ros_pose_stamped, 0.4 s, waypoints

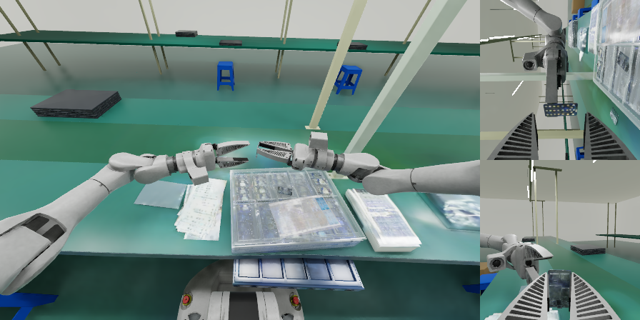R 523 -63 259, 28 96 -1, 96 -28 -1, 31. L 514 0 244, 28 -96 0, 0 0 -100, 71. Base. Camera 52 25 651, 72 -1 -70, 0 -100 2
right_pose: {position: {x: 0.5232, y: -0.0629, z: 0.2590}, orientation: {x: -0.569, y: -0.424, z: -0.561, w: 0.426}}
right_gripper: {position: 0.0311}
left_pose: {position: {x: 0.5136, y: -0.0005, z: 0.2441}, orientation: {x: -0.099, y: 0.700, z: -0.700, w: 0.100}}
left_gripper: {position: 0.0706}
base: {forward: 0.0000, left: 0.0000, turn_left: 0.000}

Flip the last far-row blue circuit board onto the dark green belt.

right_pose: {position: {x: 0.5236, y: -0.0627, z: 0.2607}, orientation: {x: -0.569, y: -0.422, z: -0.563, w: 0.426}}
right_gripper: {position: 0.0258}
left_pose: {position: {x: 0.5132, y: -0.0006, z: 0.2422}, orientation: {x: -0.099, y: 0.701, z: -0.699, w: 0.101}}
left_gripper: {position: 0.0709}
